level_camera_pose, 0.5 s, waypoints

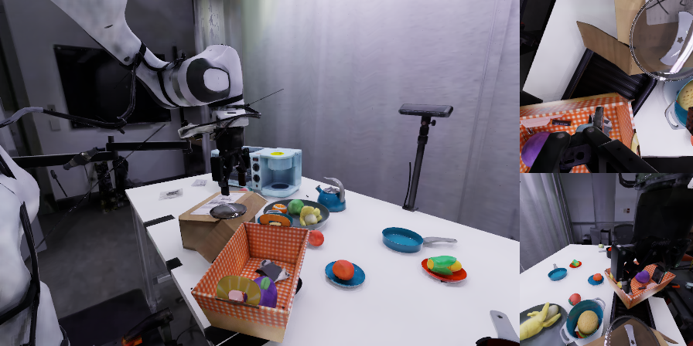R -76 223 645, 3 100 -1, 46 0 89, 78. Camera 446, -1 27 96, 100 4 0
R481556411503600499546500589078

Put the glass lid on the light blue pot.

R475560426500600500564500577078
